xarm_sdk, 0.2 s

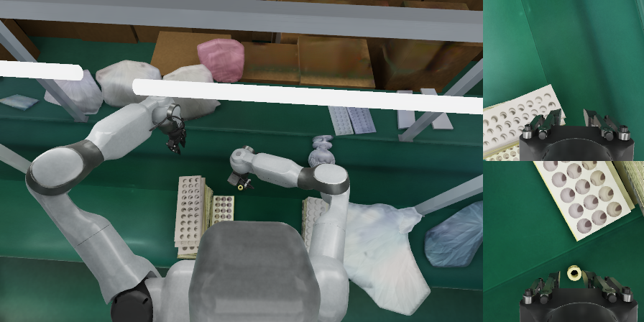R 479 -21 42, 0 0 -100, 47 88 0, 37. L 542 226 309, 0 0 -100, 94 -35 0, 37. Camera 28 -21 1280, 43 0 -90, 1 -100 1
right.set_servo_cartesian([478.6, -21.4, 42.0, -179.9, -0.2, 152.1])
right.set_gripper_position(352)
left.set_servo_cartesian([541.9, 226.4, 308.7, -179.9, 0.0, 69.7])
left.set_gripper_position(353)

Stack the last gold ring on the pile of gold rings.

right.set_servo_cartesian([453.7, -63.7, 75.1, -180.0, 0.3, 158.6])
right.set_gripper_position(361)
left.set_servo_cartesian([541.9, 226.2, 308.7, -179.9, 0.0, 69.7])
left.set_gripper_position(354)
